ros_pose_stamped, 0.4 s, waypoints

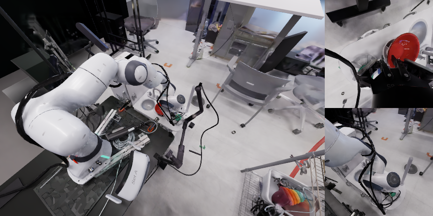R 582 -63 77, 7 32 -95, 30 90 33, 32. Camera 73 -372 1035, 45 33 -83, 60 -80 1
pose: {position: {x: 0.5820, y: -0.0629, z: 0.0768}, orientation: {x: 0.156, y: 0.974, z: 0.165, w: 0.010}}
gripper: {position: 0.0321}

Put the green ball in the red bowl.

pose: {position: {x: 0.5860, y: -0.0878, z: 0.1137}, orientation: {x: 0.117, y: 0.984, z: 0.134, w: 0.015}}
gripper: {position: 0.0724}
